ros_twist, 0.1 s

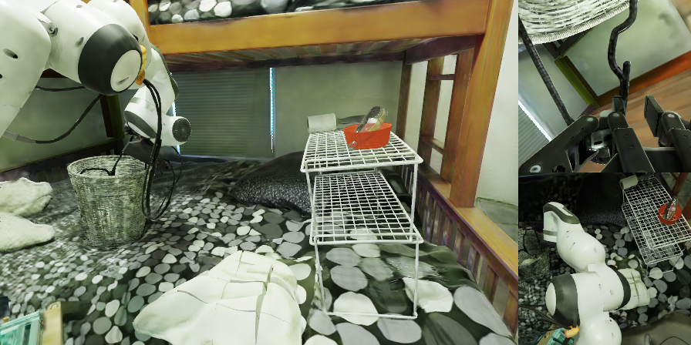R 395 667 381, -25 96 -12, -78 -12 61, 26. Camera 220 -480 544, 50 81 -30, 84 -54 -4

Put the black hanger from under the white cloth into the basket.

twist: {linear: {x: 0.000, y: 0.000, z: 0.000}, angular: {x: 0.00, y: 0.00, z: 0.00}}
gripper: {position: 0.033}
